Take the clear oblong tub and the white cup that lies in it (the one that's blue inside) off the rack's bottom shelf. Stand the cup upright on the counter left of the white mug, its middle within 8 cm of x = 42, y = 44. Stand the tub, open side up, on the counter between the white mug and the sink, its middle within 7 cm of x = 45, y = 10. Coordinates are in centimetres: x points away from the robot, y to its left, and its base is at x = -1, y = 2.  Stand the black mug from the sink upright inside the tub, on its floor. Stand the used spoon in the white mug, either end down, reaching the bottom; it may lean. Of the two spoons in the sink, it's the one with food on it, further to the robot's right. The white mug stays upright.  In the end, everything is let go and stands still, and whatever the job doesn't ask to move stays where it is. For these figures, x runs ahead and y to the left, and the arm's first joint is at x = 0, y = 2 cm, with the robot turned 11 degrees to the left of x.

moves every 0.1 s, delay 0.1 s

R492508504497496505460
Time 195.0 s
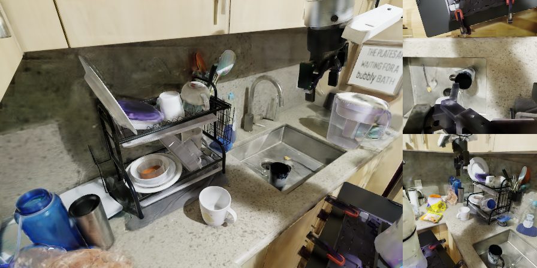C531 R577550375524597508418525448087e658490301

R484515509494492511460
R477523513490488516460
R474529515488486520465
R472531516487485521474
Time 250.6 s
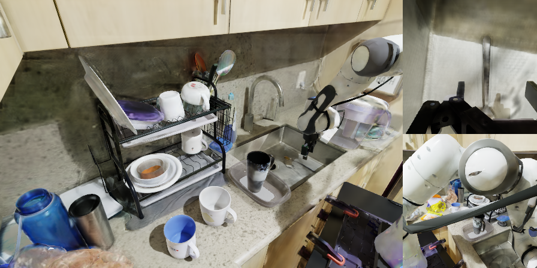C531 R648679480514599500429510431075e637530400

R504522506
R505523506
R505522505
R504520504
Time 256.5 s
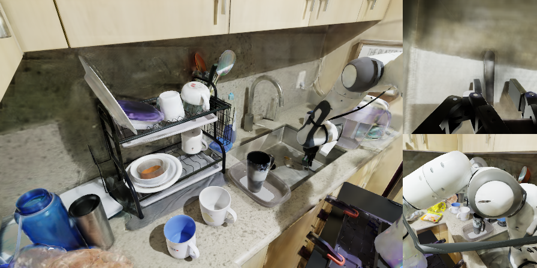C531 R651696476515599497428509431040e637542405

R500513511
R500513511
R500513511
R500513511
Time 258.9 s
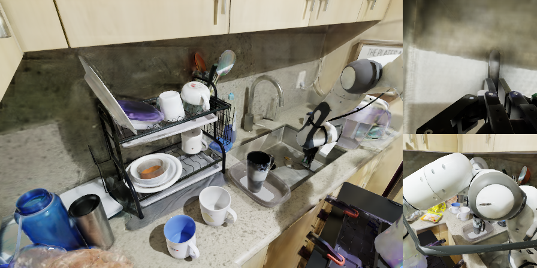C531 R651698476515599498428509431011e637544406

R500501500500500500489
R500501500500500500489
hold
hold
hold
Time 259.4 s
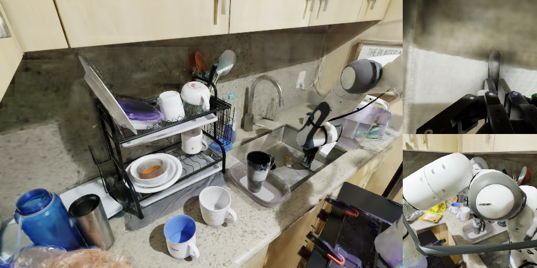C531 R651698476515599498428509431010e637544406

hold
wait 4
R500487500
R500473500
R495457495499502501490
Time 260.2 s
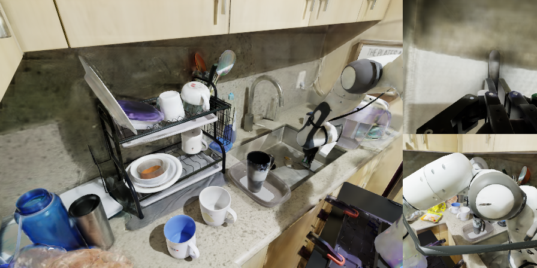C531 R652697477515599498428509431010e637543405

R489444490497504501490
R481440481495507501490
R474441474494509502490
R469445468494511502490
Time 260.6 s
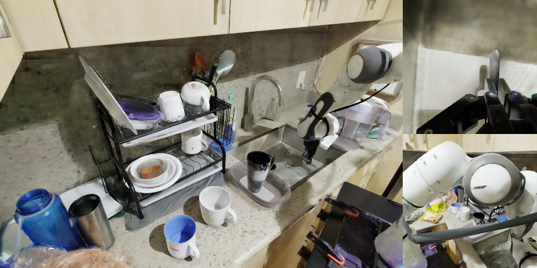C531 R649685475514599495425507434010e637534402

R467449465493512502490
R465451464493512502490
R465452465493513503490
R465452466494513503490
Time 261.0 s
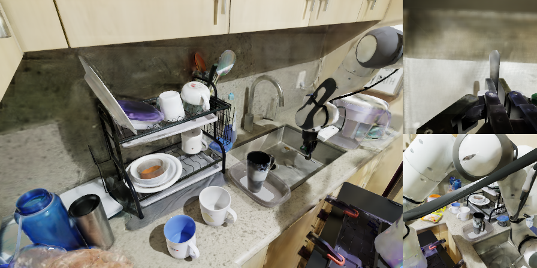C531 R639670466511598486418501443010e635520395

R465451467494513503490
R465451467494513503490
R465451468494513503490
R464452468494513503490
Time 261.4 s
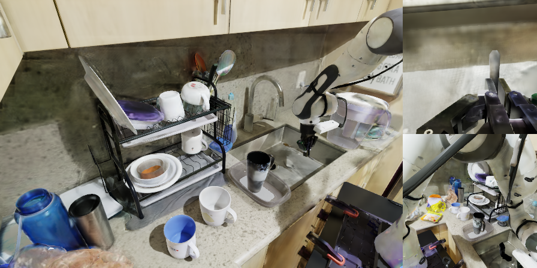C531 R632659458508597479412497453010e633512388

R464452468494513503490
R464452469494513503490
R463452469494514503490
R463452469494514503490
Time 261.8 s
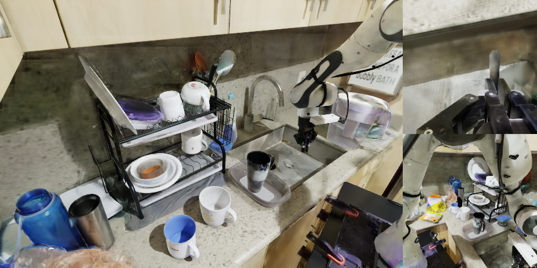C531 R623647449503596471407492464010e632504380

R463453470494514504490
R462453470494513504490
R462453470494513504490
R462453470495513504490
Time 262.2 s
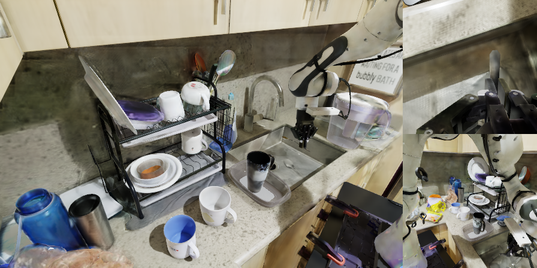C531 R613635441498593464403489477010e631498372

R461453470495513504490
R461453470495513504490
R461453471495514504490
R461453471494514504490
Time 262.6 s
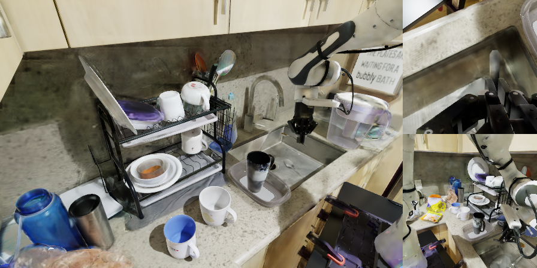C531 R604622432492591459402486490010e631493364

R461453471494514504490
R460452471494513505490
R460452471495513505490
R460452471495513505490
